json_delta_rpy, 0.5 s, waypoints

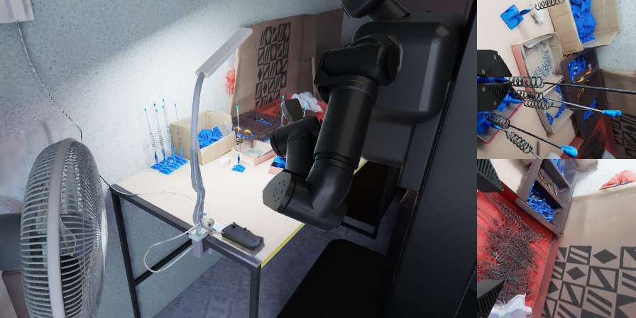R 374 -457 150, 76 31 -58, 37 -93 -1, 108. L 285 19 86, 64 -44 -63, -54 -84 5, 8. Camera -230 981 626, 51 -72 -47, -81 -59 1

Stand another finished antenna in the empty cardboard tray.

{"left": {"position": {"x": 3.2, "y": 6.0, "z": -26.6}, "rotation": {"roll": 0.5, "pitch": 0.7, "yaw": 0.1}, "grip": 0.00}}
